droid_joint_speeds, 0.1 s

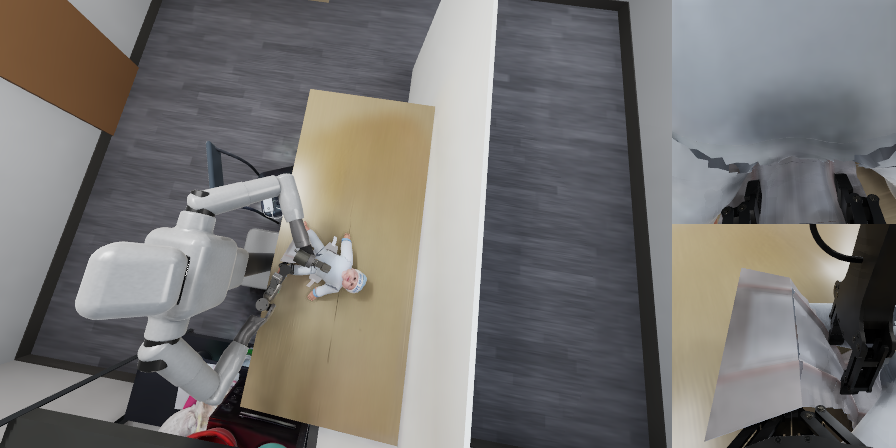R joints 29 45 -96 -102 32 -13 -7, 244 67 99, 31 90 -31, 94 -33 0, 0. L joints -58 33 86 -96 -148 46 80, 319 105 70, -8 3 -100, -35 -94 0, 58. Camera 474 131 1166, -3 15 -99, 99 16 0

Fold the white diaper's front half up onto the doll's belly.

[-0.08, 0.00, 0.11, 0.00, -0.02, 0.04, 0.05, 1.00, -0.48, 0.19, 0.50, -0.36, 0.11, -0.22, -0.51, 0.12]
